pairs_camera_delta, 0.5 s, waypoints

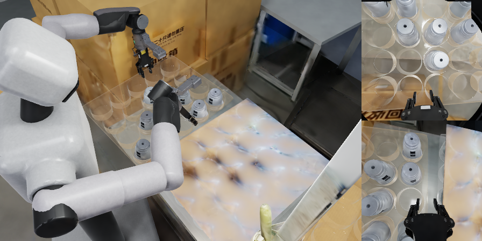R 42 -1 1225, 42 39 82, 67 48 -57, 41. L -165 -232 1423, 8 73 68, -73 50 -46, 41. Camera 1045, 0 -63 -78

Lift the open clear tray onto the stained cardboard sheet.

R: position x=+0 y=+39 z=+38 rotation rx=-0.3 ry=-0.2 rz=+0.1 grip=-1 | L: position x=-5 y=+37 z=+39 rotation rx=-0.2 ry=-0.3 rz=+0.4 grip=-1
